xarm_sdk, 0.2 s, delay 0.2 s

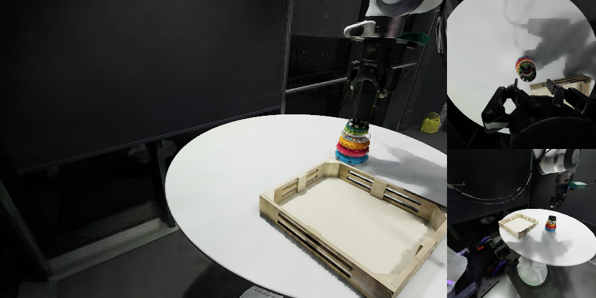R 682 -140 201, 1 -1 -100, -99 16 -1, 74. Camera 280 560 436, 77 -42 -47, -50 -86 -5
arm.set_servo_cartesian([682.2, -140.3, 201.2, -179.4, -0.7, -99.2])
arm.set_gripper_position(721)

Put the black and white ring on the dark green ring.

arm.set_servo_cartesian([659.2, -135.1, 219.4, -180.3, 0.3, -98.2])
arm.set_gripper_position(724)
